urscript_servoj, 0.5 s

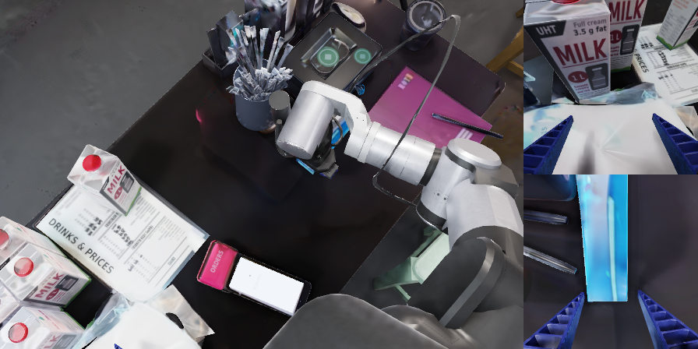R joints -24 -45 18 -87 -38 89 14, 338 -377 18, 1 -20 -98, -100 -9 1, 70. L joints 25 11 -6 -133 14 47 94, 343 214 112, 79 -14 -59, -15 -99 3, 103. Camera 156 -31 1038, 22 -23 -95, -73 -69 0
servoj([-0.4185, -0.7800, 0.3197, -1.5149, -0.6711, 1.5487, 0.2377]) # right
rq_move(82) # right
servoj([0.4280, 0.1924, -0.0998, -2.3131, 0.2418, 0.8145, 1.6476]) # left
rq_move(0) # left

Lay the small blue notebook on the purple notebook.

servoj([-0.4484, -0.7910, 0.4197, -1.4923, -0.4280, 1.5768, 0.3253]) # right
rq_move(83) # right
